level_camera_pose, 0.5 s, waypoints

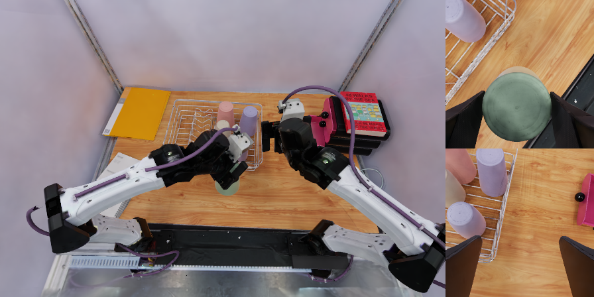R 181 592 409, -5 44 89, 99 -8 9, 85. L 15 626 301, 61 70 39, 55 -1 -84, 68. Camera 862, -1 86 52, 100 1 0
R545648352495544589599492509085 L504656325561570539555499416068

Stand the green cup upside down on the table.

L504682323565566537550500413045
